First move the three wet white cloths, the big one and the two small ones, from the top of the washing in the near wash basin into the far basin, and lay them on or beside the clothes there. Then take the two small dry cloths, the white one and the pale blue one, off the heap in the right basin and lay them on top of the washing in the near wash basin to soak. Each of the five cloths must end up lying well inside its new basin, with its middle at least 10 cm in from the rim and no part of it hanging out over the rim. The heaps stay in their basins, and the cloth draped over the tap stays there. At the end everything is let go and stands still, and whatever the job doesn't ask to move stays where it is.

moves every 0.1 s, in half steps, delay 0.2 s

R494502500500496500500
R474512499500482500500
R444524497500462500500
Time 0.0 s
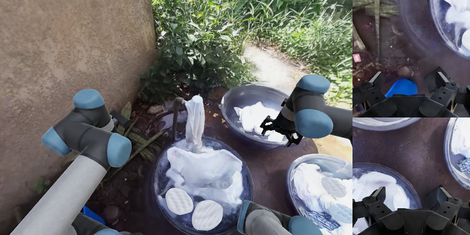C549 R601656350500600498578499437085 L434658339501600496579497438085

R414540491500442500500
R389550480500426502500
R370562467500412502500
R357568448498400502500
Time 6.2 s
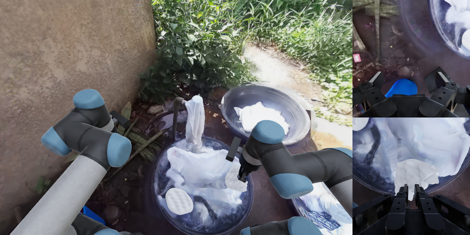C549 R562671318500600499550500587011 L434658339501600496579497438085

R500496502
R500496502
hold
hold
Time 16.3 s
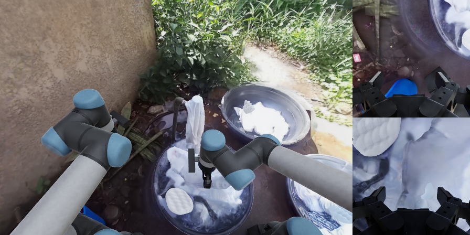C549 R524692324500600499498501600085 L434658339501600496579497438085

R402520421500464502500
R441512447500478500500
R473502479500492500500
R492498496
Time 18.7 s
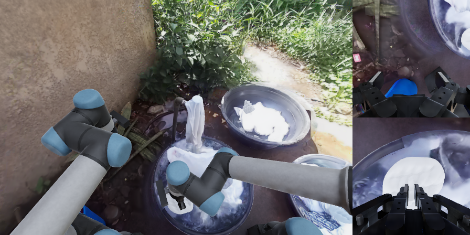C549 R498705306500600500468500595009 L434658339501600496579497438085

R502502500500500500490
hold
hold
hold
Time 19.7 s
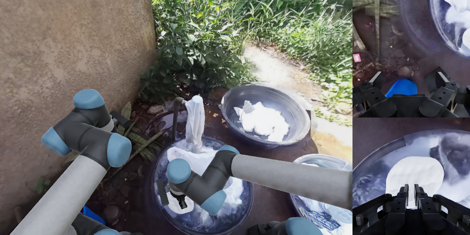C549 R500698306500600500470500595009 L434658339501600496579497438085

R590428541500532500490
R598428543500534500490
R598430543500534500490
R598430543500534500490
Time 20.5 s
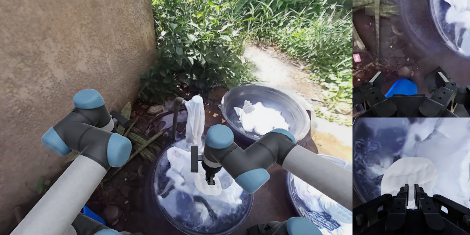C549 R534673321500600500512500599009 L434658339501600496579497438085

R598428543500534500490
R594430541500534500490
R590432541502532500490
R555458525502518500490
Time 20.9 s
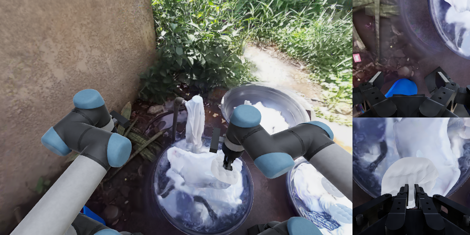C549 R552661329500600499533500594009 L434658339501600496579497438085

R521480511502506500490
R500496498
R500496500
hold
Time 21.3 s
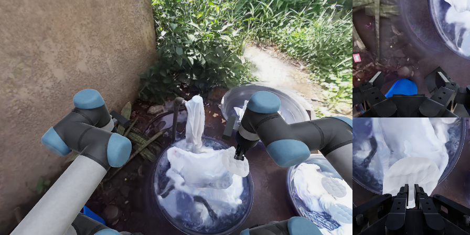C549 R558656332500600500540500591009 L434658339501600496579497438085

hold
hold
R502496508500502500490
R504492530500504500490
R509488567500508500490
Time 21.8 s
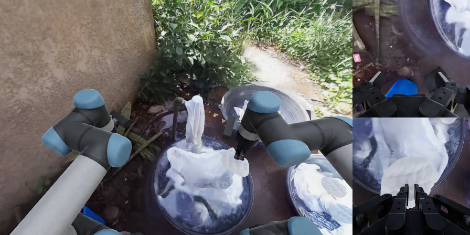C549 R558655332500600500541500591009 L434658339501600496579497438085

R517486605500512500490
R529488642500516500490
R545494671500520500490
R562504696500522500490
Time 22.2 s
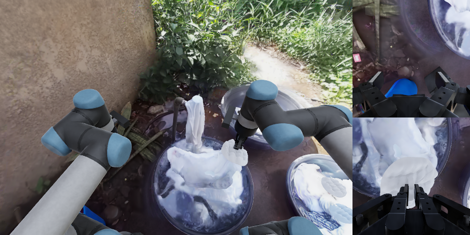C549 R561653349500600500547499588009 L434658339501600496579497438085

R581518715500526500490
R604538728500526502490
R628560733500528502490
R650582728498528500490
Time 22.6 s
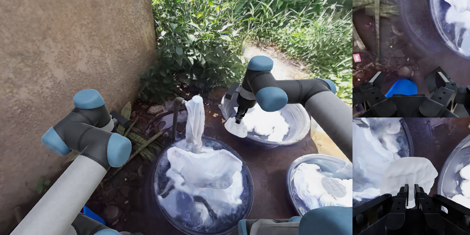C549 R575655387500600501560499580009 L434658339501600496579497438085

R669602717498528500490
R684622700498528500490
R693638676500528500490
R694648648500526500490
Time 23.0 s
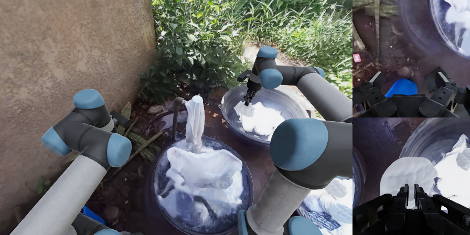C549 R604672428500600500573500569009 L434658339501600496579497438085

R690650620500524500490
R677646593500522500490
R655634570500520500490
R628616547500516500490
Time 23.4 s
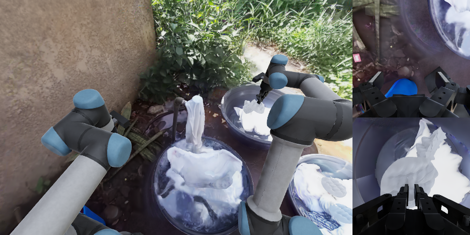C549 R639699452500600500583500556009 L434658339501600496579497438085

R597590529498512500490
R561558515498506500490
R528528507
R508512500
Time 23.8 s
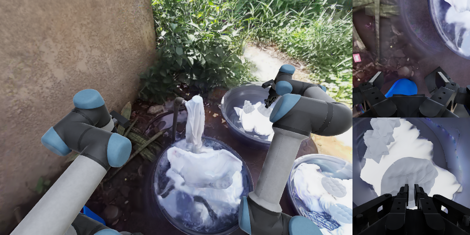C549 R657714459500600500587500550009 L434658339501600496579497438085

R502506500
R502506500
R502506498
R502506498
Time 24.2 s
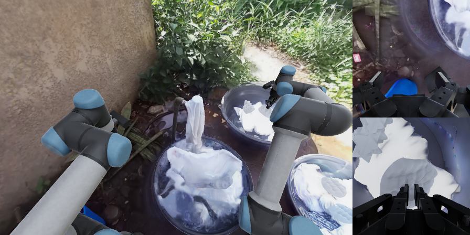C549 R659716459500600500587500550009 L434658339501600496579497438085

R500504498
hold
hold
hold
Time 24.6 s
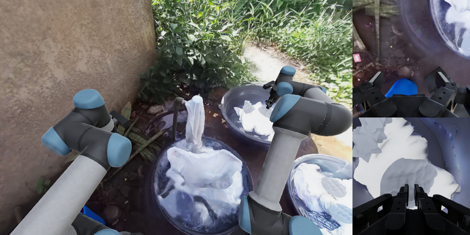C549 R659717459500600500587500549009 L434658339501600496579497438085

hold
R500500500500502502516
R502498500502502502516
R500482498500502502540
R500466498500500500540
R487442483500498500540
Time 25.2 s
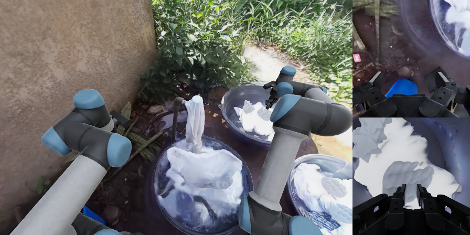C549 R659717459499600500587501549025 L434658339501600496579497438085

R476428469502498500540
R464428454502496500537
R459438450502496498525
R470462466502496498513
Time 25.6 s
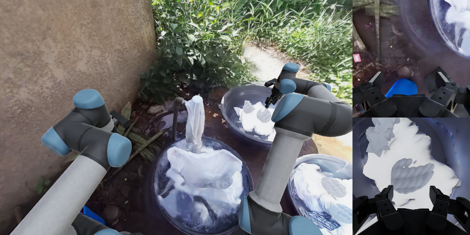C549 R656707454499600500587501549072 L434658339501600496579497438085

R485478487
R496490502
R496492502
R496492502
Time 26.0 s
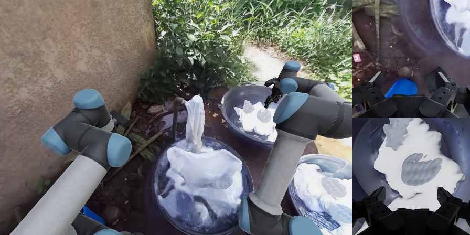C549 R653703449500600500586500550085 L434658339501600496579497438085

R496492502
R498494502
R498496500
R498496500
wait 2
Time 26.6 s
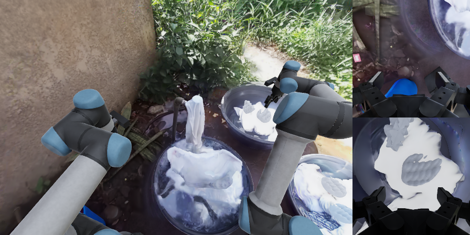C549 R652702449500600500586500551085 L434658339501600496579497438085

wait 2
R490494497
R461480486500496500500
R418460466500490500500
R373442439498484500500
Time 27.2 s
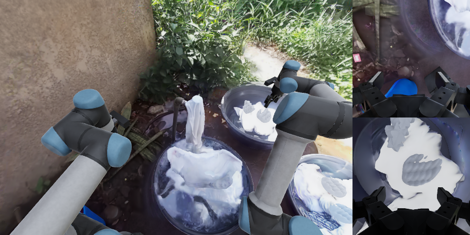C549 R650701449500600501586500551085 L434658339501600496579497438085

R340430414498480500500
R316426384500476500500
R303430355500474500500
R301438327500472500500
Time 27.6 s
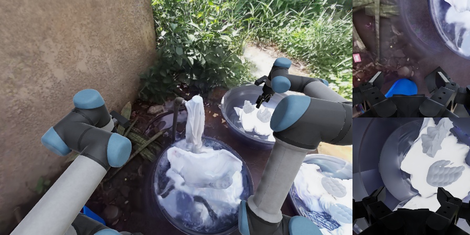C549 R623689435500600500579500561085 L434658339501600496579497438085

R308452304500470500500
R321468282500470500500
R342486271500470500500
R368504271500470500500
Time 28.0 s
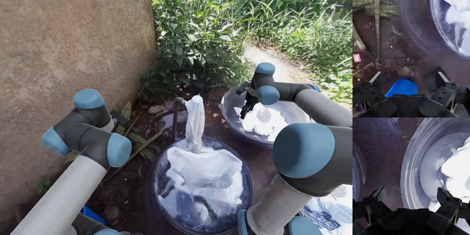C549 R587679400500600500566500575085 L434658339501600496579497438085

R395522278500472500500
R419534295500474500500
R441542321500478500500
R460542354500482500500
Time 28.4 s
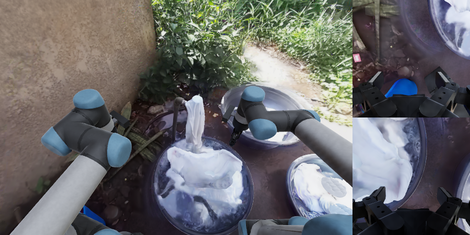C549 R565681358500600500551500586085 L434658339501600496579497438085

R476536391500486500500
R487524433500492498500
R495514472
R498506492
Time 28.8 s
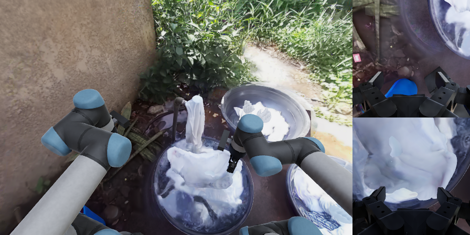C549 R560687336500600501542500591085 L434658339501600496579497438085

R500504498
R500504498
R502506500
R502506500
R502504500
hold
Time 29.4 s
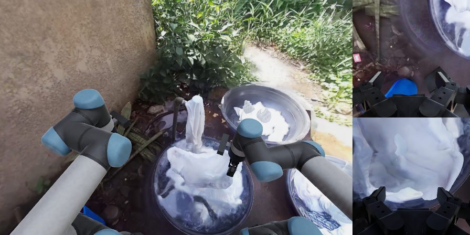C549 R559688335500600501542499591085 L434658339501600496579497438085

hold
R484504501498494500500
R442512505500478500500
R388524504500460500500
R350534494500450500500
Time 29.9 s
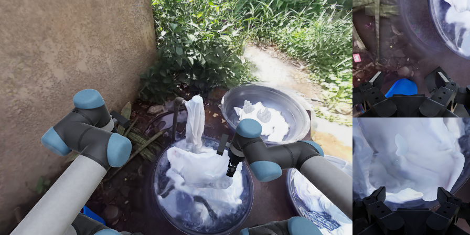C549 R556689336500600500538500592085 L434658339501600496579497438085

R349536482500452500500
R387528478500466502500
R445514487500484502500
R484502497
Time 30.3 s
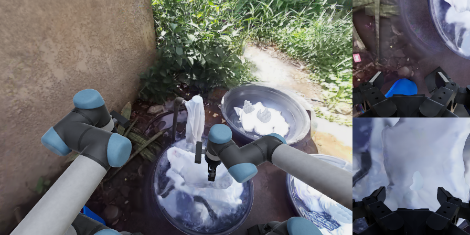C549 R533695334500600500513500599085 L434658339501600496579497438085

R498496504
R498496504
hold
hold
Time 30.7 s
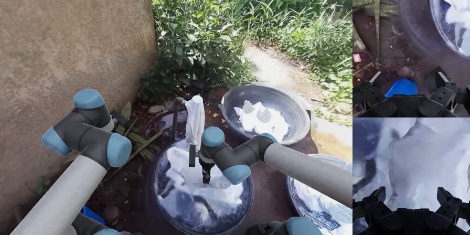C549 R529696333500600500509500600085 L434658339501600496579497438085

hold
R502508502500498500466
R504518506500498500466
R506524508500498500468
R508524508500500498483
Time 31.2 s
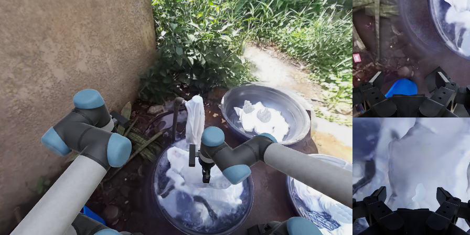C549 R529697333500600500508500600067 L434658339501600496579497438085

R510524509
R510526509
R506528504
R504530500
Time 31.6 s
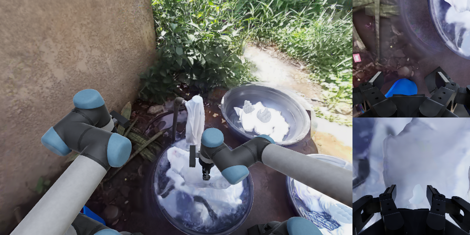C549 R530701335500600500507500600051 L434658339501600496579497438085

R502526498
R502520498
R502512498500500500460
R502506498500500500460
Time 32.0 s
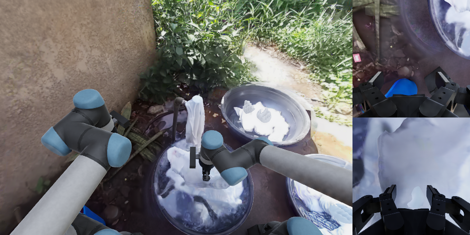C549 R530705336500600500508500600051 L434658339501600496579497438085

R502504498500500500460
R504504496500500500466
R504500494498500500479
R504504494498500500488
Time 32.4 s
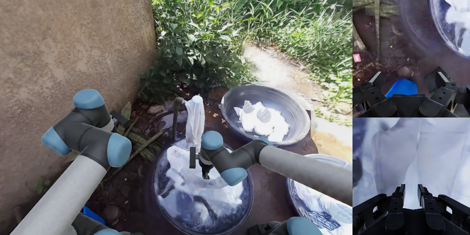C549 R530705336500600501507499600012 L434658339501600496579497438085

R504504494498500498488
R504506494498500498488
R504504494
R504504494
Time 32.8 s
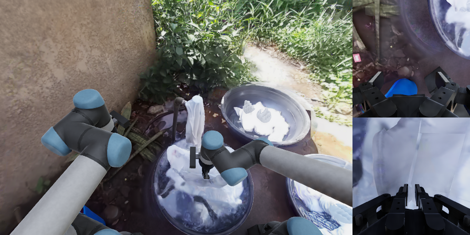C549 R530705336500600501507499600012 L434658339501600496579497438085

R504506494
R504506494
R506488492
R508470492
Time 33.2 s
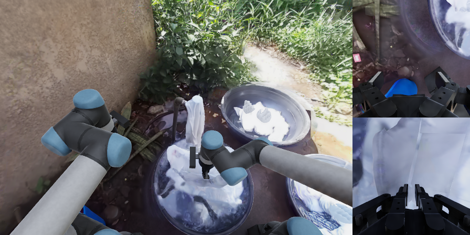C549 R530704336500600501507499600012 L434658339501600496579497438085

R513438491
R513416491
R515392491
R512384493
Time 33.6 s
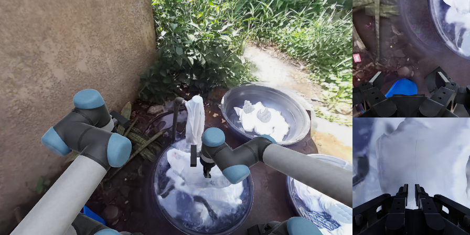C549 R531697335501600500507500600012 L434658339501600496579497438085

R516380493
R520382493
R538386492
R553390491
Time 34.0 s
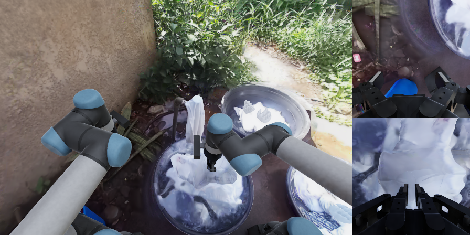C549 R534674333501600499507501600011 L434658339501600496579497438085

R577402490
R593410491
R607420490
R609424490
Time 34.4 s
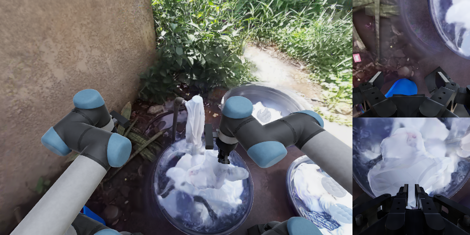C549 R547656331501600499507501600011 L434658339501600496579497438085

R611426490
R611426490
R611426490
R611428490
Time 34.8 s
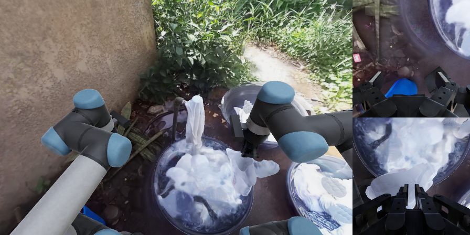C549 R567642329500600499507501600011 L434658339501600496579497438085

R597436491
R583444492
R546468494
R520486497
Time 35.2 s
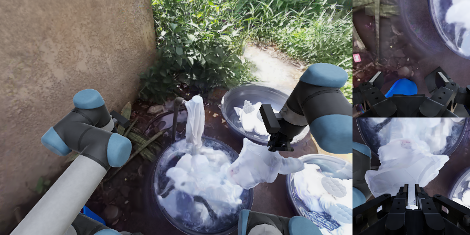C549 R585631328500600499507501600011 L434658339501600496579497438085

hold
hold
hold
hold
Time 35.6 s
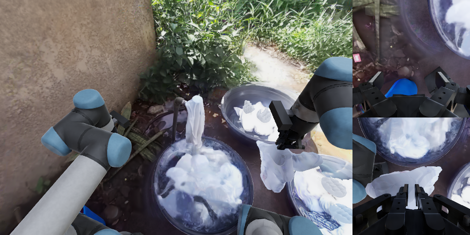C549 R587629327500600500507500600011 L434658339501600496579497438085

R504496506
R511486527502504500490
R521470559500506500490
R533456594500510500490
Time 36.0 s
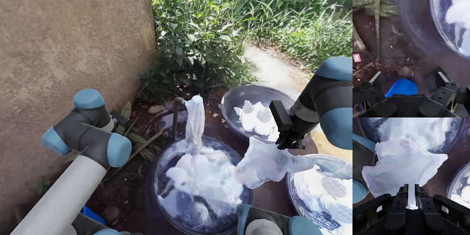C549 R588628329500600500508500600011 L434658339501600496579497438085

R545450627500512500490
R556452653500516500490
R567460680500518502490
R576472698500520502490
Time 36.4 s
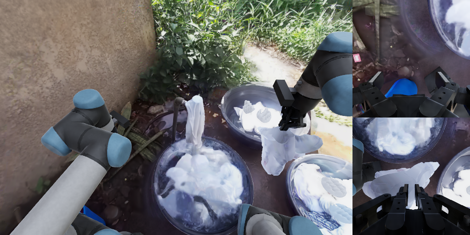C549 R595619349501600501515499599011 L434658339501600496579497438085

R585490713500520500490
R593510721498522500490
R596534723498522500490
R597554717500522500490
